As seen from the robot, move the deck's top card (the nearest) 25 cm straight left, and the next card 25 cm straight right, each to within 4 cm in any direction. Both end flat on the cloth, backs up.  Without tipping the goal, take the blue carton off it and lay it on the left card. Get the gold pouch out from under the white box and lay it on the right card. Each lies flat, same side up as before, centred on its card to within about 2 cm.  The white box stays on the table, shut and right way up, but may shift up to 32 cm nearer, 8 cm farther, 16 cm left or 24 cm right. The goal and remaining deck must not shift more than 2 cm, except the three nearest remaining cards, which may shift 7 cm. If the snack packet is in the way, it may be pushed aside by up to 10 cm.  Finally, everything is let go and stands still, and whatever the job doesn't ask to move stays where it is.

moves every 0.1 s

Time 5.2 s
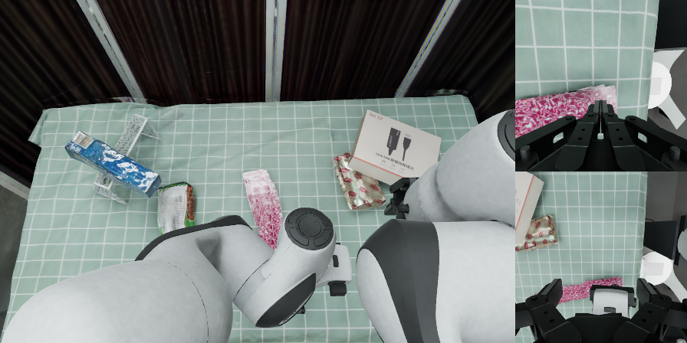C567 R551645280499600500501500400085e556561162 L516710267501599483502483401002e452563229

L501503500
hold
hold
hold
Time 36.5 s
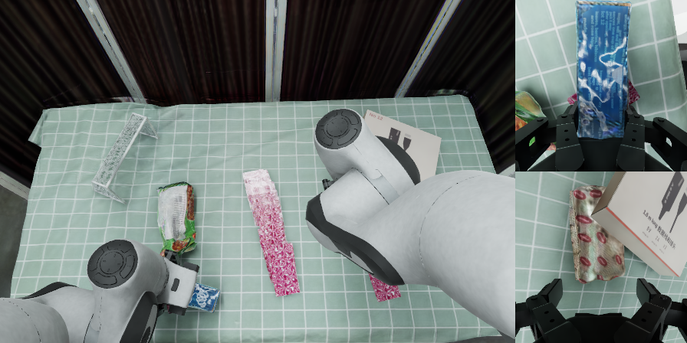C567 R555697322533594508591466521085e549561233 L448716269502600500476500403044e435556218

R509523497500495500500 L500499499500500500528
R512535496500494500500 L500499499500500500528
R514541494499494500500 L500500499499500500521
R513541496499496500500 L499486498499500500513
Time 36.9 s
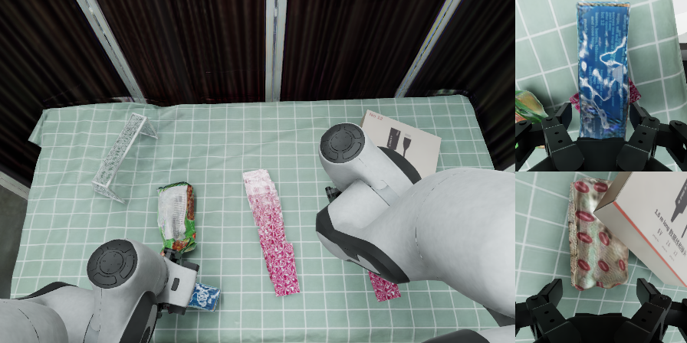C567 R558706322533594510590466527085e549563237 L448715270502600500476501403069e435555216

R511538498 L499472497499500500505
R511527501 L496458500499501500513
R512518504 L494449502500501500513
R514510507 L493444504500502500513
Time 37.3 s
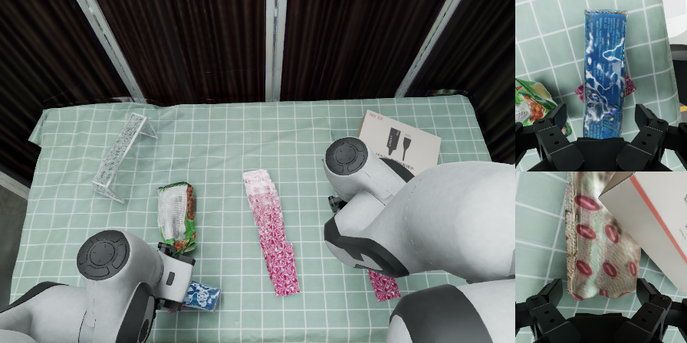C567 R561714321532594509590466529085e549567244 L447706271501600499477500403082e435553203

R512504507 L495456502500502499507
R512503507 L493458504
R511503506 L491463506
R511504506 L491466507499502498500
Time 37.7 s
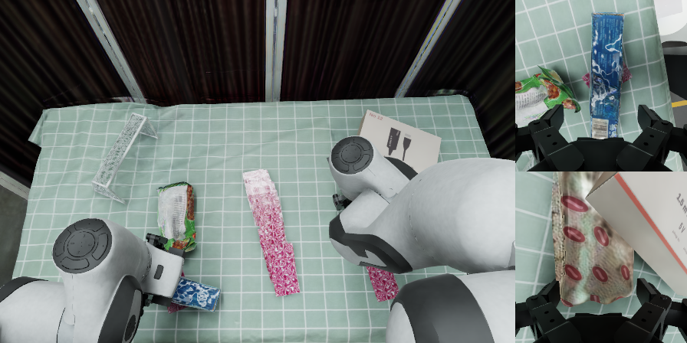C567 R563715322532594510590466528085e549568245 L445693272500600501477501403085e435553186

R511504505 L491469508499502498500
R510504505 L492474507499502498500
R508504504 L493479506498502498500
R507505504 L494483505498503498500
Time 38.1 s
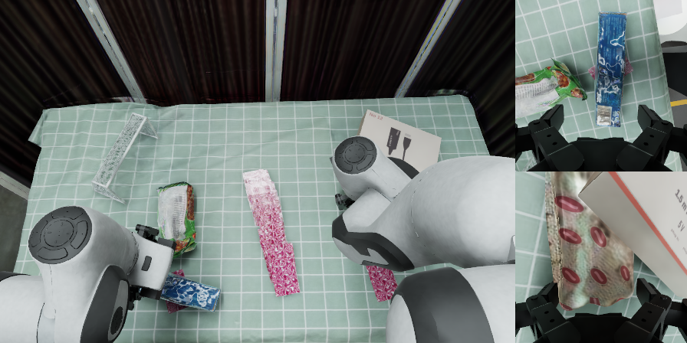C567 R564716322532594510590466528085e550569246 L443687275501600502478502402085e435554179

R506505504 L494486504498503499500
R505505503 L495488504498503499500
R505504503 L495489503498503499500
R505504503 L495489503497503499500
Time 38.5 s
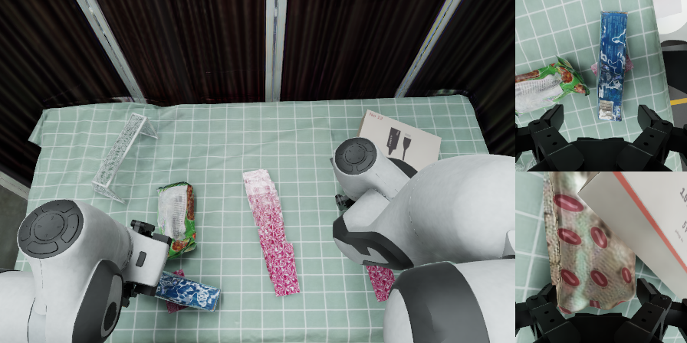C567 R565717322532594510590466528085e549570247 L442683276501600502478502402085e435555177

R504504503 L495489503497503499500
R504503503 L496491503498503499500
R504502503 L497493502498503498500
R504502503 L498496501498503498500
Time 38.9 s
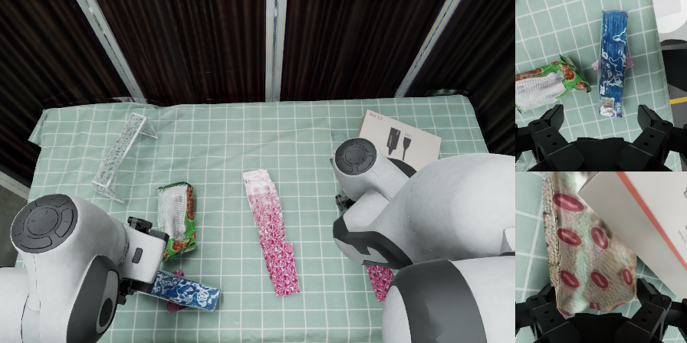C567 R565718323532594510590466528085e549570248 L441681277500600502478502402085e435555175

R504501503 L498497500497503498500
R503501502 L499498500497503499500
R502501502 L499498500498503499500
R501500502 L499498501
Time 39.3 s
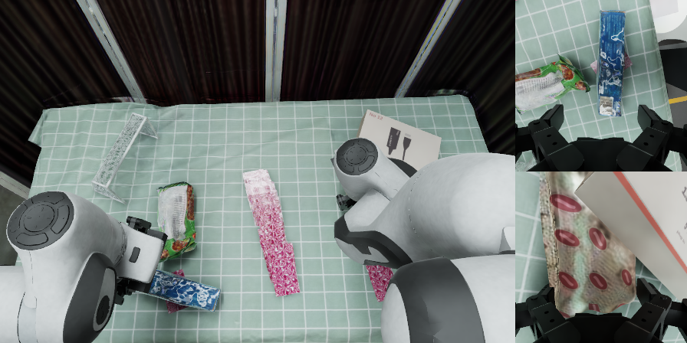C567 R566718323532594510590466528085e549570248 L441680276501600501477501403085e435555175

R501500501
R501501501
hold
L502501500
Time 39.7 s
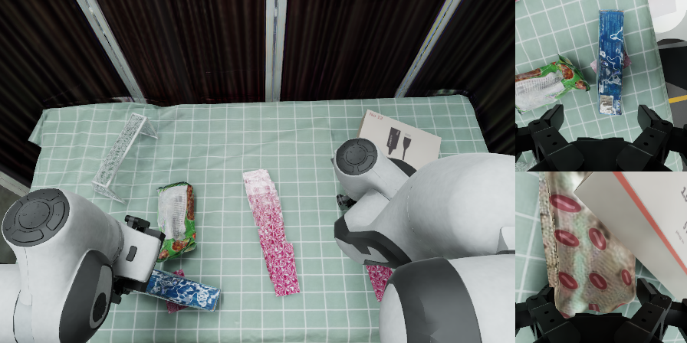C567 R566718323533594510590466529085e549570248 L440680276501600500475500403085e434555175

L502502500
L502502500
L502502500
hold
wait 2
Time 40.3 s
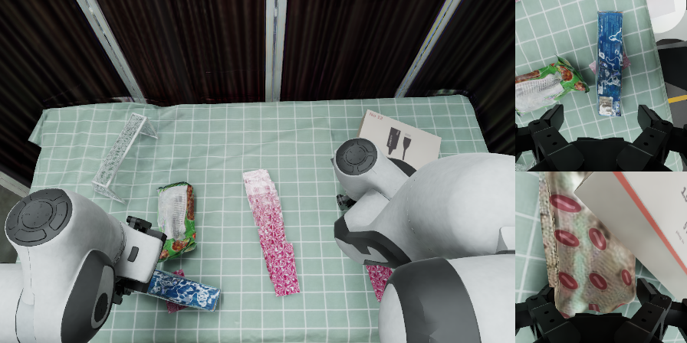C567 R566718323533594510589466529085e549570248 L441680276501600500475500403085e434555176

hold
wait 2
R501501501500500500460
R501501501500500500460
R501501501500500500460
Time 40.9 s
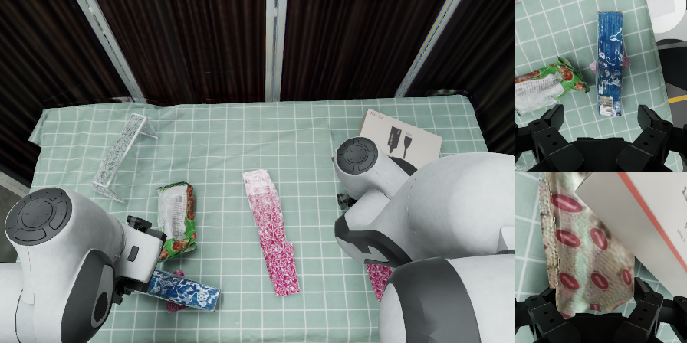C567 R567718324533594511589465528073e549570248 L441680276502600500475500403085e434555176

R499502498499500500460
R496503496499500500460
R496503496499500500460
R496503496499500500460
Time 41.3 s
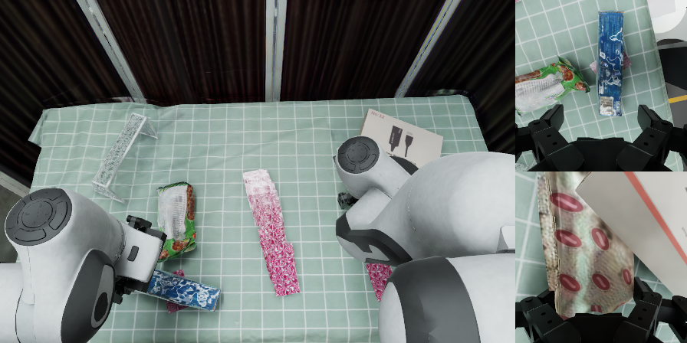C567 R567718324533594511589465528072e549570248 L441680277502600500475500403085e434555176

R496503496
R496503496
R496503496
R496503496
R493497486495500501490
R490492477490500501490
R487487465485500502490
R484483455482500502490
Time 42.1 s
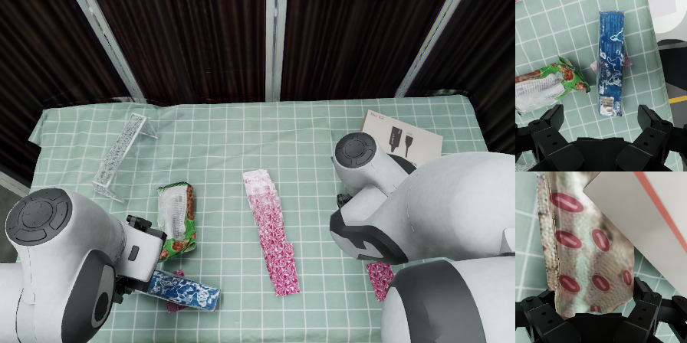C567 R566718322534594506589466529072e549570248 L441680277502600500475500403085e434555176

R483481446485500503490
R483480440489499503490
R488482448493499502490
R489483449495500502490
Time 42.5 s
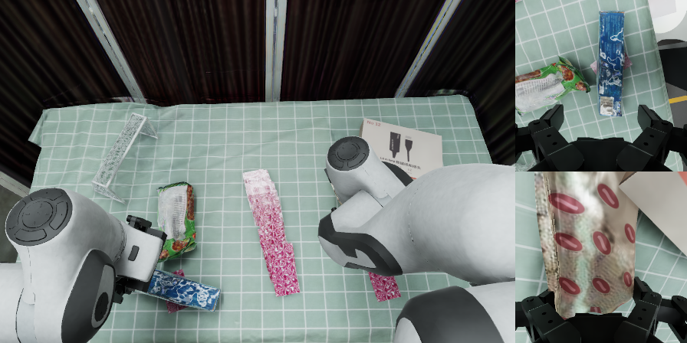C567 R562716311532595496590471533071e550566243 L441680277502600500475500403085e434555176

R491483454496500501490
R491484457
R491485461
R491483465
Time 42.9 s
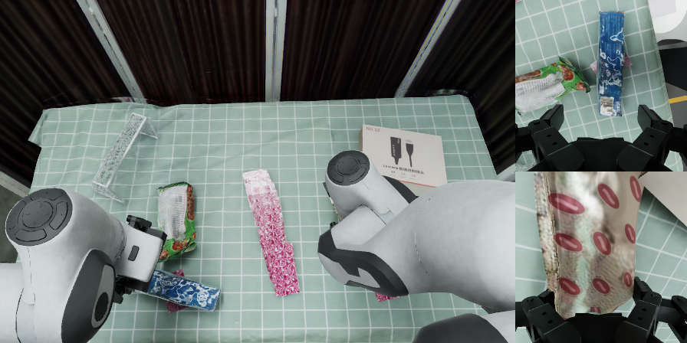C567 R560716302532595494590472534071e550564238 L441680277502600500475500403085e434555176

R492482470
R493481475
R494481477
R494481479
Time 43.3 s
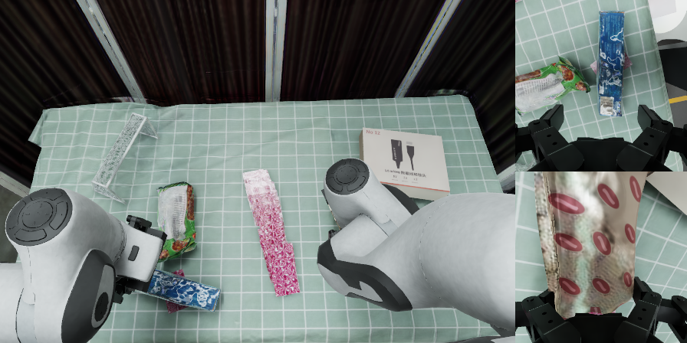C567 R559714298531595493590473534071e550562235 L441680277502600500475500403085e434555176

R495482479
R495482478
R496484480
R497486482
